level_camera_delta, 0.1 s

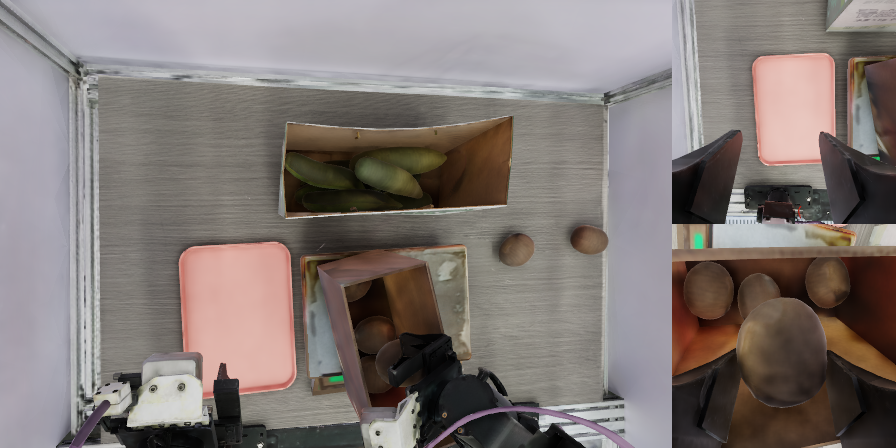R 198 558 -205, -46 88 8, -21 -19 96, 65. L -85 472 -170, 0 75 66, 100 0 0, 65. Camera 852, 17 99 -1, 99 -17 0

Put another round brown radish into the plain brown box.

R493516506501501494513 L500500500500500500501
